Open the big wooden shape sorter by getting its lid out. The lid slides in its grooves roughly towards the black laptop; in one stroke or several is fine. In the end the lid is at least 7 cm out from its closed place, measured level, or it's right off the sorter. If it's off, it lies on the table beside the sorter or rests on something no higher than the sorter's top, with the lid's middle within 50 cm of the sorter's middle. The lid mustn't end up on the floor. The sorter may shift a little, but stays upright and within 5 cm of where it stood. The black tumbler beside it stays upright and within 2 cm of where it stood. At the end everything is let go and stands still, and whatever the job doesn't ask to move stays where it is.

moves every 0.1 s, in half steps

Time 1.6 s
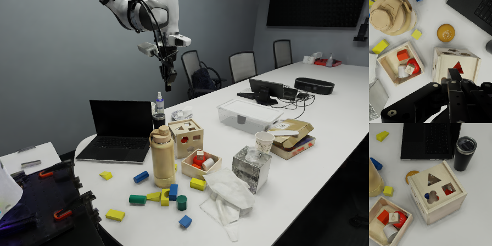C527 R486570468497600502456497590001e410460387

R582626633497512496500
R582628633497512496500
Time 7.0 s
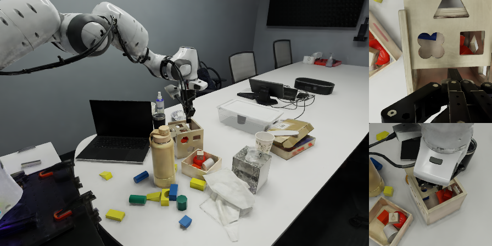C527 R506619493500600498468502595001e430511412

R527554518504494499500
R517554518504494499500
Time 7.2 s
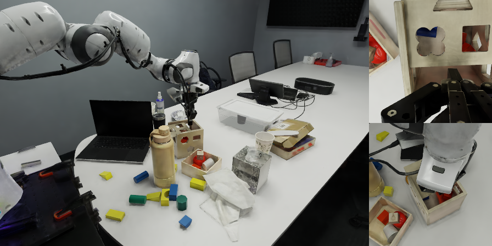C527 R508623494500600498468502595001e430517413

R506542509504494499500
R497530505504494499500
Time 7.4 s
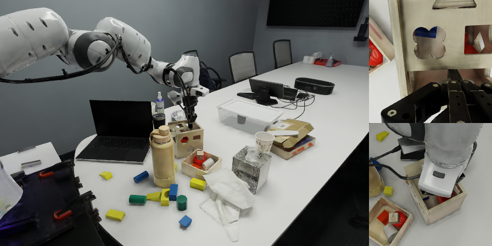C527 R507627494500600498468502595001e430520413

R479514497504494499500
R462502492504494499500
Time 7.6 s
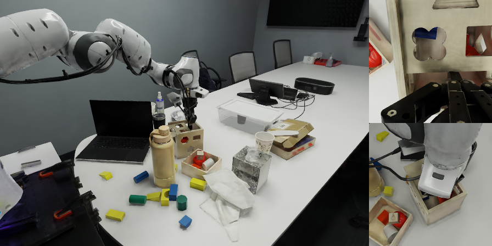C527 R507628494500600498468502595001e430520413

R445498485504494499500
R429492477
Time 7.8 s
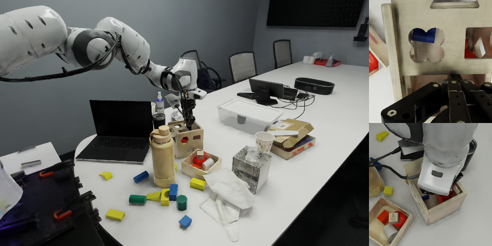C527 R505630494501600499467501594001e430518414

R431486473
R434482470
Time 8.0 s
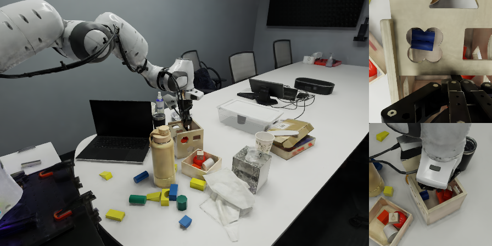C527 R501630493501600499466501594001e429513414

R447478472
R458474476
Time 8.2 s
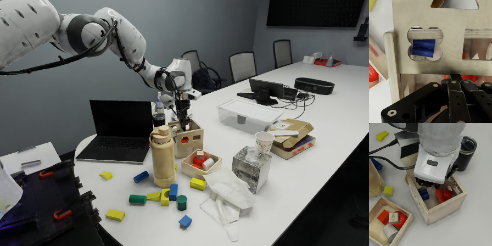C527 R498629492501600499465501594001e428509414

R469462481
R475450486
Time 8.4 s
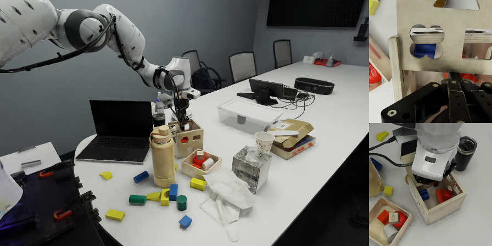C527 R498627491501600499465501594001e428507413

R482426491502500502540
R485408492502500502540
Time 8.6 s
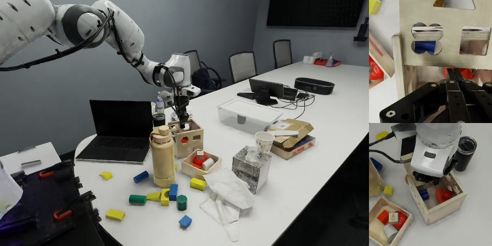C527 R498623492501600499465501594009e427504413

R482398491500500502540
R480394487500500502540
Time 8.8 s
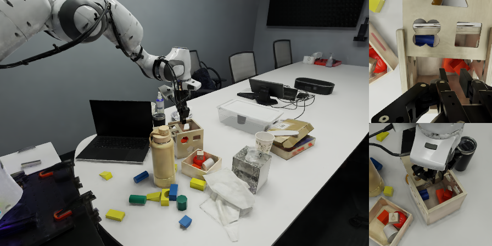C527 R499616492502600500465501594028e426500412

R477424485500500502540
R475454484499500504540
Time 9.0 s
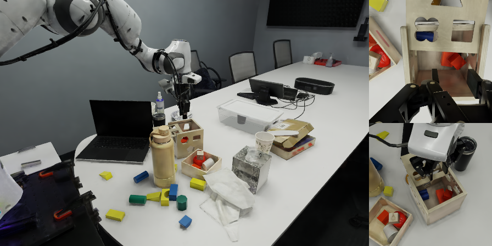C527 R499610492502600500465500594048e426496411

R473482484499500504540
R475496486499500504536
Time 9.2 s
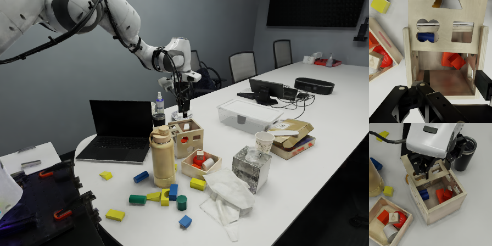C527 R499609492501600500465501594067e425495410

R478498487500500502526
R478496489500500502516
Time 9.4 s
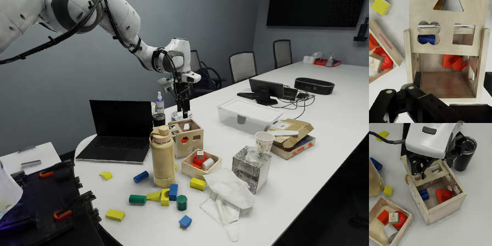C527 R498609491501600499465501594085e425495410

R483494493500500502506
R487494496
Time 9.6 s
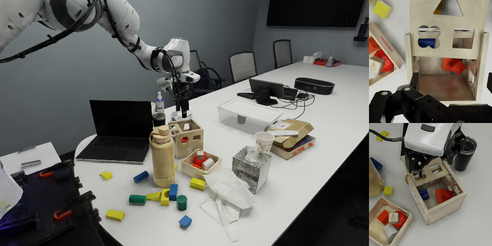C527 R496609491500600499465501594088e425493410

R493496497
hold
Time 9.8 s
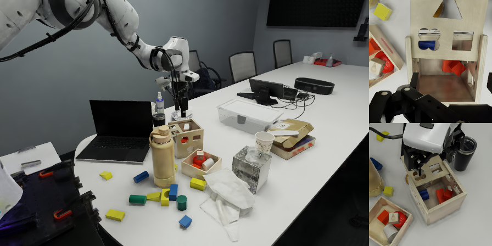C527 R496608490500600499465501594088e425492409

hold
R502504502
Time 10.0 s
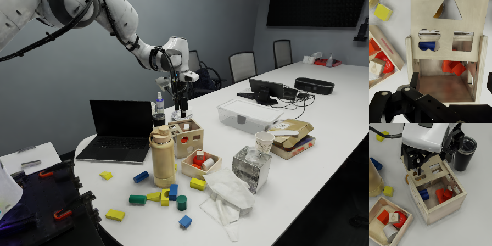C527 R495608490500600499465501594088e424492409

R505504503
R505502503
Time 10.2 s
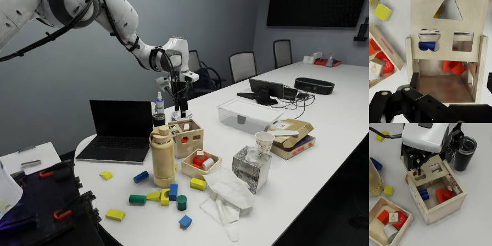C527 R495608490500600499465501594088e424492409

R505502503
R505502503
R505502503
R505502503
R503502504
R503502504
R503502504
R503502504
R503502504
R503502504
R503502504
R502504502
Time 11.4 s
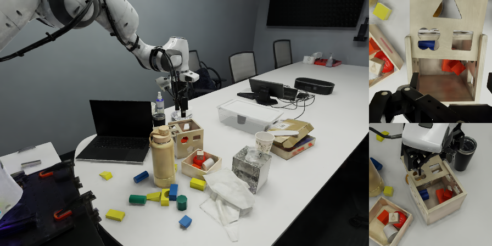C527 R496608490500600500465500594088e425492409

hold
hold
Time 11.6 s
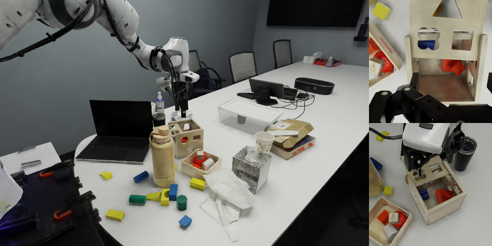C527 R496608491500600499465501594088e425492409

hold
hold
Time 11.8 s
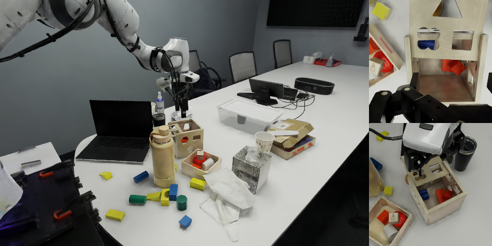C527 R496609491500600500465501594088e425493409

hold
